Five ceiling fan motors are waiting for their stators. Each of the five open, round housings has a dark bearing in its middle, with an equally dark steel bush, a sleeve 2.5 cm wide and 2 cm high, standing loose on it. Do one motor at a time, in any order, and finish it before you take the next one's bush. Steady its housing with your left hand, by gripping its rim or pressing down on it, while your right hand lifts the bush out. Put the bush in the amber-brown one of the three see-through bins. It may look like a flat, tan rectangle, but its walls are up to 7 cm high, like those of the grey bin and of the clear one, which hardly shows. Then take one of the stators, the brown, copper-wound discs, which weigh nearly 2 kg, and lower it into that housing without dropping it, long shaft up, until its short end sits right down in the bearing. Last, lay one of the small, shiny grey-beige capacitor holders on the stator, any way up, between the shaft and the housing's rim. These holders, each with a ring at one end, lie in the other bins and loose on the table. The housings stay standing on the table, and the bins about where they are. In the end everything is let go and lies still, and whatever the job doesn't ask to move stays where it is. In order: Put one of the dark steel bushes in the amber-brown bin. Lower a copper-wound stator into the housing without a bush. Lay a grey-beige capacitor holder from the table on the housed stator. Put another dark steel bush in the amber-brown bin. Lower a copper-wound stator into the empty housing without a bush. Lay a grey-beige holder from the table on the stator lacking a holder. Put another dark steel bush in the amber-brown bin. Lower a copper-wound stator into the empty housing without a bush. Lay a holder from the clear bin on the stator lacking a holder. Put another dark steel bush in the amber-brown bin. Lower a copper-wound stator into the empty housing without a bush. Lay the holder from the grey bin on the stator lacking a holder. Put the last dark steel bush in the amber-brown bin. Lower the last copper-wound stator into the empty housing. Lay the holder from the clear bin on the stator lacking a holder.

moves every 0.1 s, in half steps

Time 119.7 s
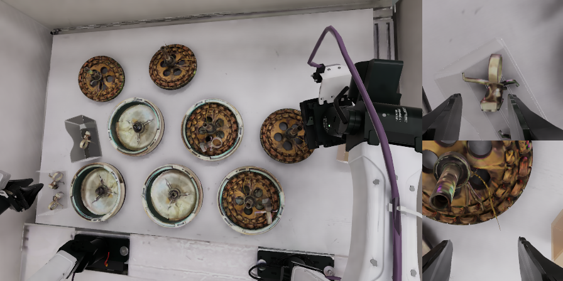C578 R538644268483596522598513517049 L334650236517572568592513462034

R463470518516548501500
R481472519514536499500
R487476517514526497500
R489478517514516495500
R485480513512510495500
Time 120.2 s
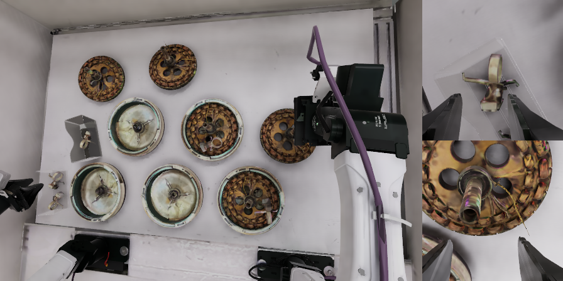C578 R534644269486596525599515502049 L334650236517572568592513462034

R483478513512508495500
R487478513514508495500
R491482513514506495500
R495484510514504495500
R499480512514504495500
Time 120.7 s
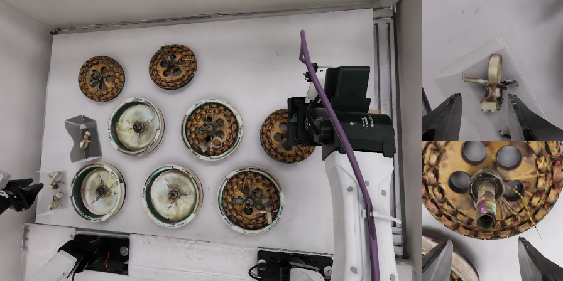C578 R531646269486596525599515501049 L334650236517572567592513462034

R501478512514504495500
R501474512514504495500
R501474512514504495500
R501472512514504495500
R501472512512504495500
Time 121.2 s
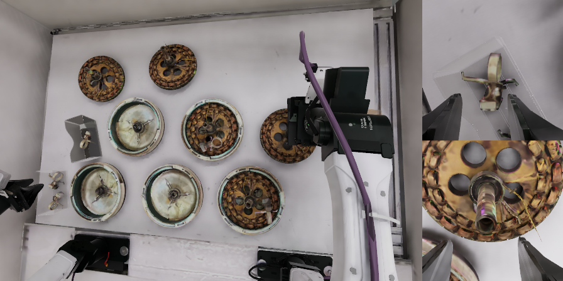C578 R531645269486595527599514501049 L334650236517572567592513462034

R501474510512504495500
R500484508508502496500
R502494506
R502500504
R502504502
